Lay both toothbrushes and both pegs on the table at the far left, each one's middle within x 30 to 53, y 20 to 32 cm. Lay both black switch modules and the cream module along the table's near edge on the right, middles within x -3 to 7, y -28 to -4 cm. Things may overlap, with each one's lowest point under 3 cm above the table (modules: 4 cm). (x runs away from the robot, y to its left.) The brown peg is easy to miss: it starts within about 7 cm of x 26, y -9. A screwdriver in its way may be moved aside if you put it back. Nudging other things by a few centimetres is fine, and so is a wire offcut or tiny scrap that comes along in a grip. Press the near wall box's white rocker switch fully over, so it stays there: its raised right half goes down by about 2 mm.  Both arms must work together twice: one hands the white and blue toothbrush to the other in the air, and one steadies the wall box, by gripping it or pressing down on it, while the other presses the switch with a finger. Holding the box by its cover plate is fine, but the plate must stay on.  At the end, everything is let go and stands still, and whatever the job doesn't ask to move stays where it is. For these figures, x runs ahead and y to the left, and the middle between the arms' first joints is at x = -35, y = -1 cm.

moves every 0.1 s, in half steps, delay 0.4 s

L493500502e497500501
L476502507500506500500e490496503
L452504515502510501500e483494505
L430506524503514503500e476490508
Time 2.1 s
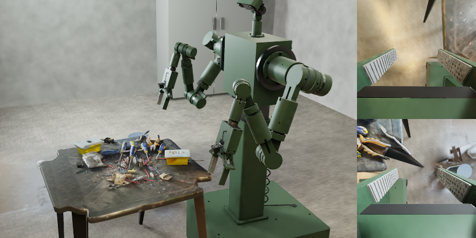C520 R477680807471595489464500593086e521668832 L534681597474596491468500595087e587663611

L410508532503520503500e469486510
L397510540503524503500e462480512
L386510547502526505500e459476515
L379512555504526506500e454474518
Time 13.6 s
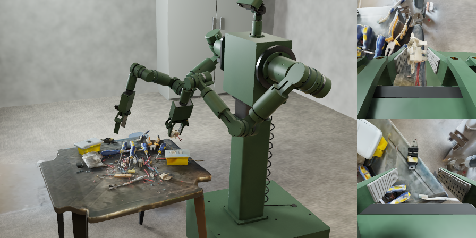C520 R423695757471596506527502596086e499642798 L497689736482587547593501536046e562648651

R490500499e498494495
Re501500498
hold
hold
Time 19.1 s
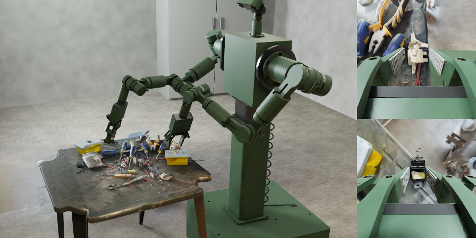C520 R412707757468594511533500594037e498637794 L496705736482586547593500536056e570655654

R517422500 L490422486
R520416498 L484412484
R522416499 L481406481
R511452500 L489444490
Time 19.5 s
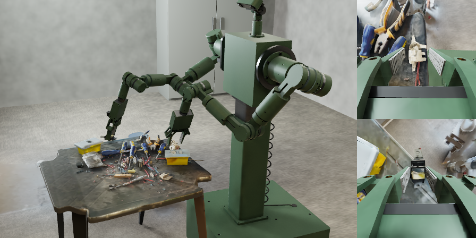C520 R413701757468594512533500594037e497636794 L497699735482587546593500536056e568653654

R501488498 L496484499e488488487
Le492496487
hold
hold
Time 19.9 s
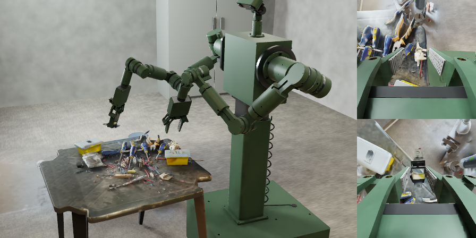C520 R417685758468594511533500594037e495634793 L494682731482587547593500536056e562647655

hold
L494504494e497496497
L478516478496504501500e490492486
L461532454490510503500e481482474
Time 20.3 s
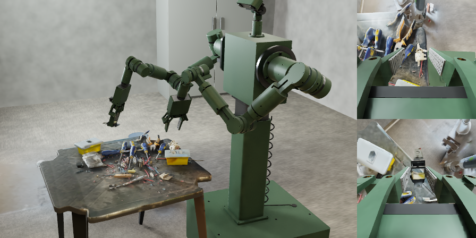C520 R417684757468594511533500594037e495633793 L494681731482587547593501536056e561646653

L444540431488514504500e477476464
L431544412488514504500e473470457
L423540399490512505500e471466450
L421532387491512507500e472460448
L423520386493512508500e474458448
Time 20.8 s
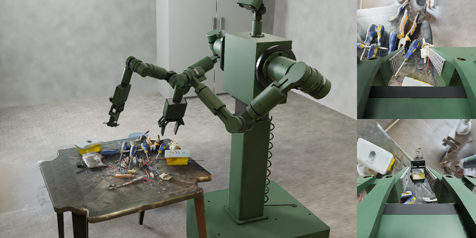C520 R417684757468594511533500594037e495633793 L488686724483588544595503531056e558643649

L430512393495508507500e477456456
L440502405498506506500e482462462
L456498425498504506500e487470470
L473496457e494484481
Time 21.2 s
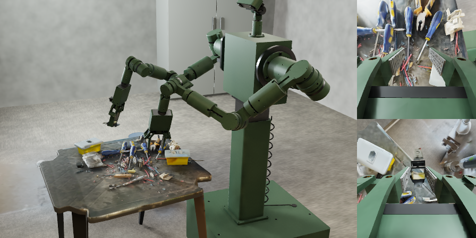C520 R417684757468594511533500594037e495633793 L472694702483590539598510520056e552636640

L491498484e498494493
L497498497
hold
hold
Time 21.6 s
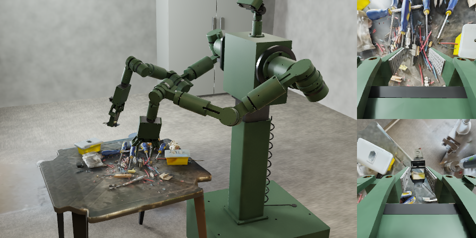C520 R417684757468594511533500594037e495633793 L461695685481590538598514516056e549629633

hold
hold
R507502498500502500500e503502497
R525510496503508499500e512512491
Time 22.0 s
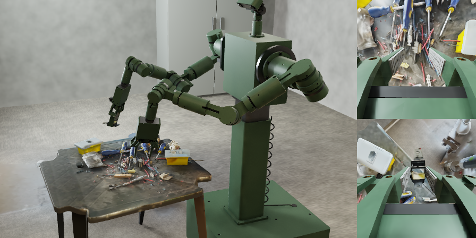C520 R417684757468594511533500594037e495634793 L460695684481590538598514516056e548628632

R551520493503516499500e525524483
R575528490503522499500e540536478
R594532491503528499500e552544474
R610530490500536500500e561546471
R620528491500540500500e570546469
R628524496500542500500e576542470
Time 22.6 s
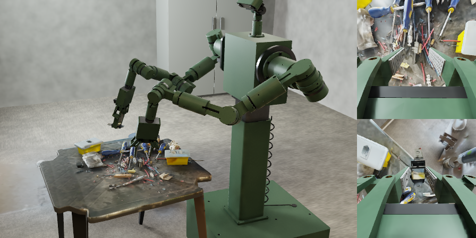C520 R425687757470594516542498591037e499637791 L460695684481590538598514516056e548628632

R632516500499544502500e579540473
R630510505497546501500e579534475
R622504509497544501500e576526478
R609502509497540501500e568520481
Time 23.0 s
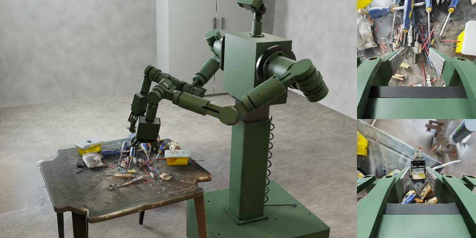C520 R449692756475594524566498575037e512646785 L460695684481590538598514516056e548628632

R592498509498534499500e557512484
R567496509498526499500e543506487
R539498505498516499500e525504494
R516500502500506500500e510502497
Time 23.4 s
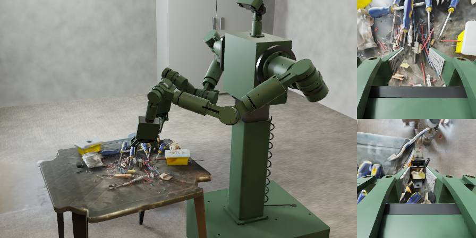C520 R475694758483594531588500548037e528652779 L460695684481590538598514516056e548628632

hold
hold
hold
hold
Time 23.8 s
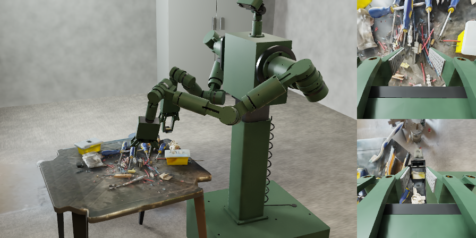C520 R487693759489594532594500533037e536654777 L460695684481590538598514516056e548628632

R500508500 L499504502496496501495
R500516500 L501506504492494499495
R500520500 L501508509490492499490
R500520500e490510518 L497506508488492498495
R499514502e483508517 L500504506492494499500
R499512504 L498506506
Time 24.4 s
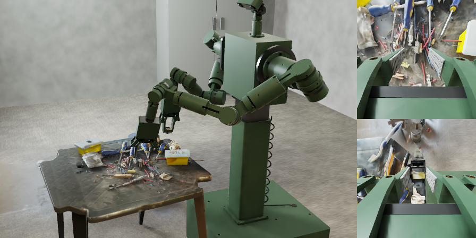C520 R488694759489594532594500533037e536654778 L460695684480591536597515517053e548628633

R500514500 L498514506
R500514500 L498514506
R500512500 L498512506498500499500
R500512500e484506516 L499510504
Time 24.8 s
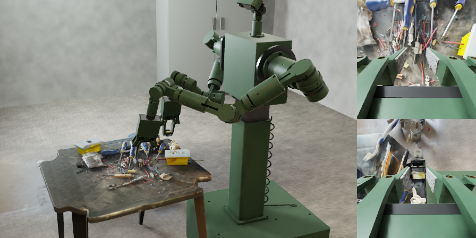C520 R488698759489594532594500533037e535656780 L460697685479593529597515521044e548627636

R500510500e481506517 L499508504
R497506503 L499506502
R499506502 L499506502
R500508500 L499508504
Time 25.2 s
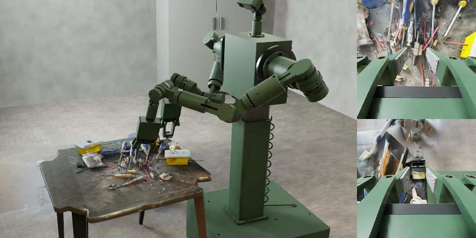C520 R488701759489594532594500533037e536657781 L459699686479594528597515521044e548627638

R500508500 L499508504
R500506500e487502512 L499506502
R500506500e485502514 L499504502e495490496
R497504501 L499504502e496490494
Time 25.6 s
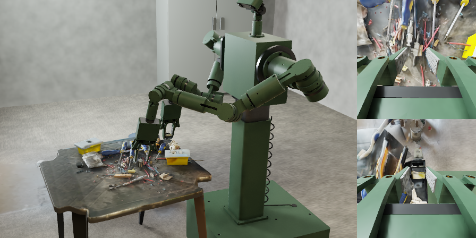C520 R488702759489594532594500533037e534658784 L459701687479594528597515521044e548627638

R499504502 L499506497
R500506500 L498506499
R500506500 L499504502
R500504500 L499504504
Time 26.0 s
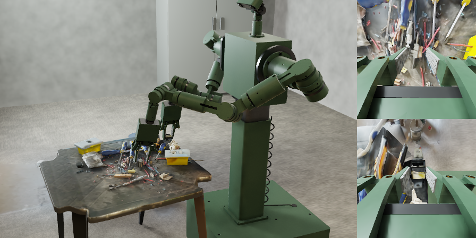C520 R488704759489594532594500533037e532658785 L459702687479594528597515521044e547626638

R500504500e488502511 L499504502
R500504500e485502512 L499504502
R499504502 L499504502
R499504502 L499504502
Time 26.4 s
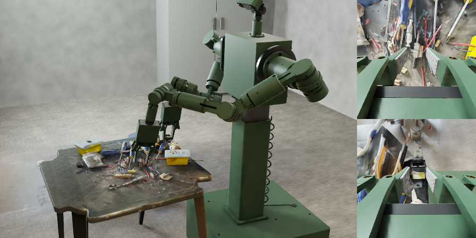C520 R488705759489594532594500533037e532659786 L459703687479594528597515521044e547626638

R499506502 L499504502
R500504500
hold
hold
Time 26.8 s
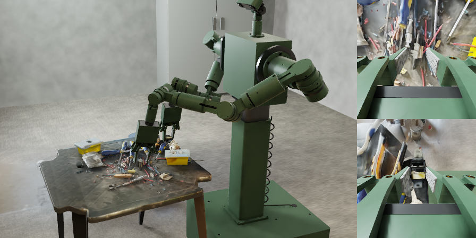C520 R488706759489594532594500533037e531659787 L458704688479594528597515521044e547625639

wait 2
R500500500500500500514 L500502500500500500495
R500500500500500500512 L500502500500500500495
R500500500500500500510 L500500500500500500495
L500500500500500500489
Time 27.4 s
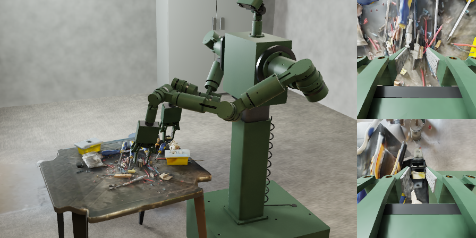C520 R488706759489594532594500533037e531659787 L458704688479594528597515521044e547625639

L500500500500500500495
L500500500500500500489
L500500500500500500489
L500500500500500500495
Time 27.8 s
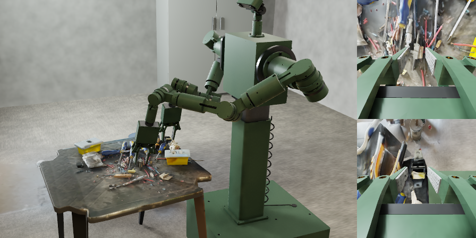C520 R488706759489594532594500533046e531659787 L458704688479594528597515521037e547625639

L500500500500500500489
L500500500500500500495
L500500500500500500495
R500478500 L500486500500500500495
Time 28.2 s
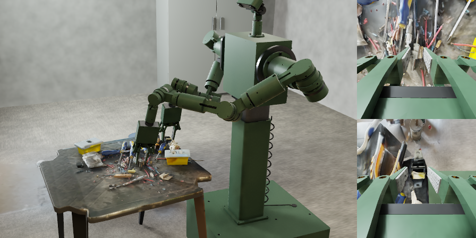C520 R488706759489594532594500533046e531659787 L458704688479594528597515521029e547625639

R501456498 L500470500500500500505
R493440514 L500458500
R486432535 L501452503
R479428548 L505444504
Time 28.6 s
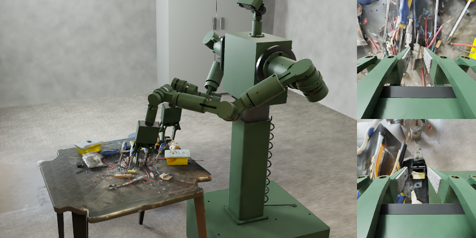C520 R488705759489594532594500533046e530659787 L458704688479594528597515521029e547625639

R479426554 L507436505
R488458530 L503462503
R494490504 L497490501
hold
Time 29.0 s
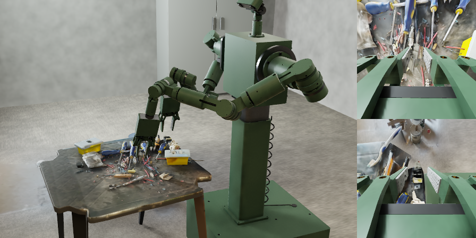C520 R486692765489594532594500533046e526656786 L459695688479594528597515521029e546623638

hold
hold
hold
L511502512e502506505
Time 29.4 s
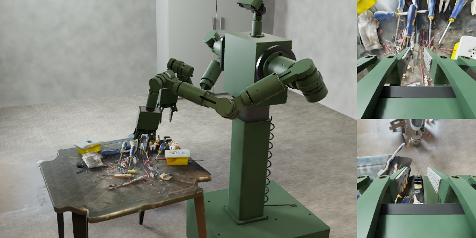C520 R484685770489594532594500533046e522654787 L460689689479594528597515521029e546622638

L540508548496500499500e509526516
L575512588e517546529
L603506617498502499500e527560537
L617498619e530560540
L606490603504502499500e530550534
L570492567e521534520
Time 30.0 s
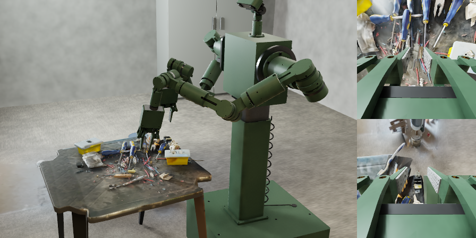C520 R484685770489594532594500533046e522654787 L466689696479594526597515521029e547626640

L529498527e510514508
L505500504
hold
hold
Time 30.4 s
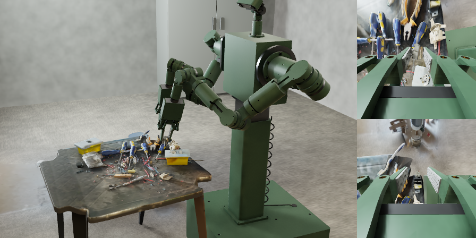C520 R484685770489594532594500533046e522654787 L487688718480594527597515520029e553636646

hold
L500508500
L500516500
L500520500
L500520500e517522512
L502520501e520524515
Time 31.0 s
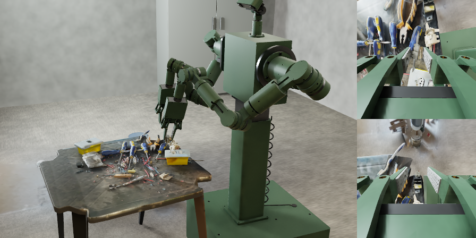C520 R484685770489594532594500533046e522654787 L489688720480594527597515520029e554638648

L503520503
L500518500
L500518500
L502512501e514516509
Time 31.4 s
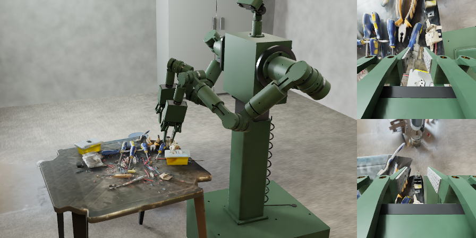C520 R484685770489594532594500533046e522654787 L489692720480594527597515520029e555640649

L501510498e515516512
L501512503
L502514501
L500512500
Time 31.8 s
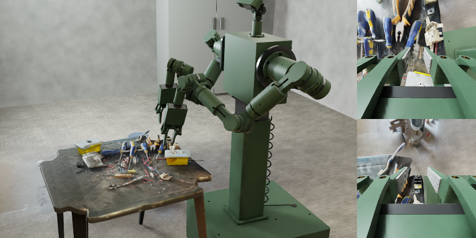C520 R484685770489594532594500533046e522654787 L489696720480594527597515520029e557642650

L500510500
L500510500e511512506
L500510500e512512508
L502508501
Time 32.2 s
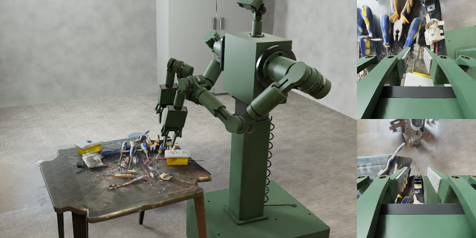C520 R484685770489594532594500533046e522654787 L489698720480594527597515520029e559644651

L500506500
L500506500
L500506500
L500506500
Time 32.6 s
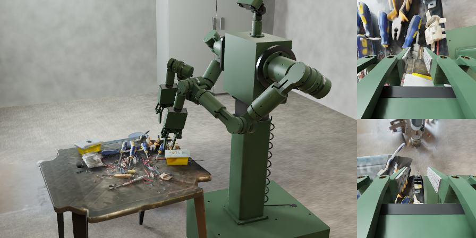C520 R484685770489594532594500533046e522654787 L489700720480594527597515520029e560646652

L500506500
L500506500e509510505
L500506500e511510506
L502504501
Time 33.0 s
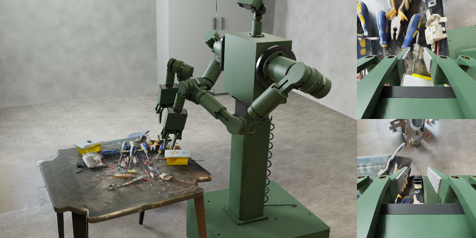C520 R484685770489594532594500533046e522654787 L489701720480594527597515520029e561646652

L502504501
L500506500
L500506500
L500504500
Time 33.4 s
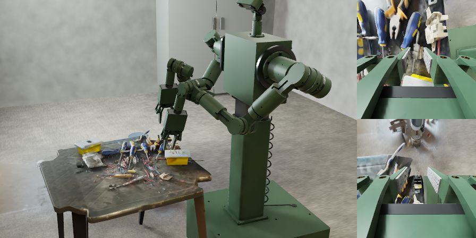C520 R484685770489594532594500533046e522654787 L489703720480594527597515520029e561647653

L500504500
hold
hold
hold
